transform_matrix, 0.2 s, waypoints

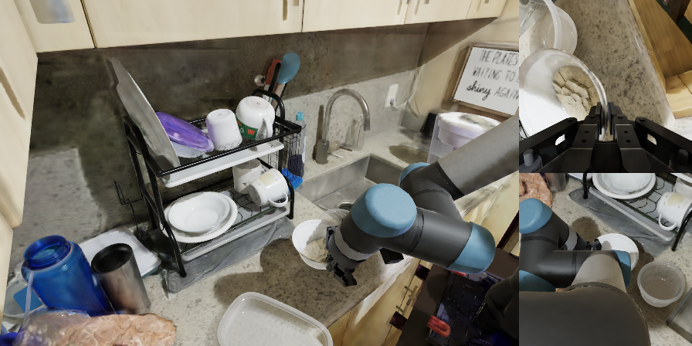R 329 280 126, 35 -22 -91, -79 45 -41, 8. Camera 104 673 637, 66 -53 -53, -63 -78 -1
matrix: -0.503 -0.789 0.353 0.329 -0.864 0.454 -0.216 0.280 0.010 -0.413 -0.911 0.126; gripper: 0.008

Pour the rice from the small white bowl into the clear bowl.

matrix: -0.499 -0.788 0.360 0.331 -0.867 0.454 -0.207 0.281 0.000 -0.415 -0.910 0.129; gripper: 0.000
